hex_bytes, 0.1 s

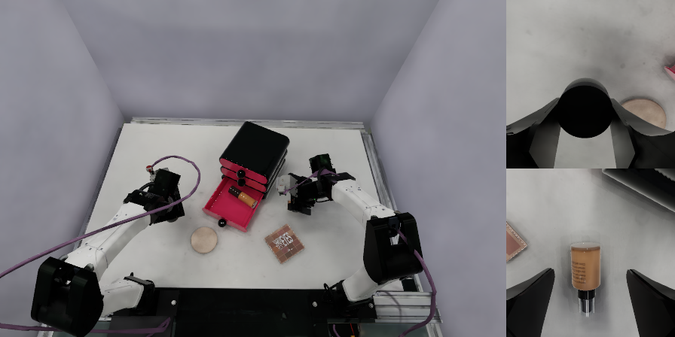R 173 859 431, -57 80 19, 6 -20 98, 70. L -253 837 363, -15 88 45, 95 0 32, 47. Camera 938, 2 84 55, 100 -3 0

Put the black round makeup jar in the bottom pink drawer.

80080080080080080031B7EA8B27FB8147ED7E5F63
